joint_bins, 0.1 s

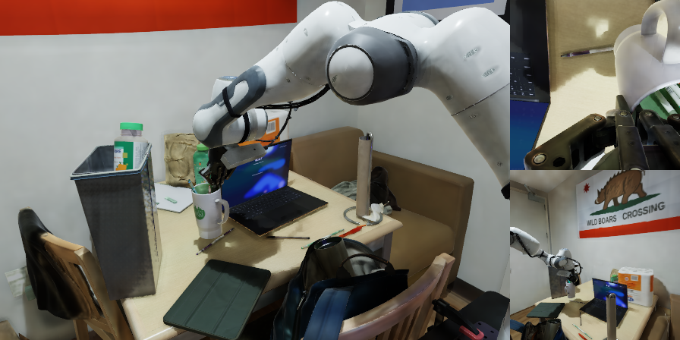R joints 22 41 -14 -85 15 142 -12, 772 146 199, 28 8 -96, -22 98 2, 6. Camera -93 531 621, 80 -48 -36, -53 -85 -4

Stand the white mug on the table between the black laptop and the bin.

128 139 125 147 127 120 143 0
